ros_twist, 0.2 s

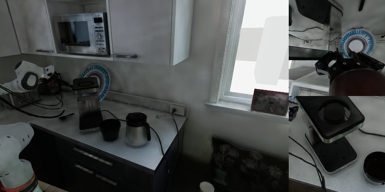R 607 255 305, 77 -27 -58, 33 94 -1, 41. Camera -311 -723 696, 86 35 -37, 37 -93 -2

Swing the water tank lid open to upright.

twist: {linear: {x: 0.002, y: 0.001, z: 0.000}, angular: {x: 0.00, y: 0.00, z: 0.00}}
gripper: {position: 0.040}
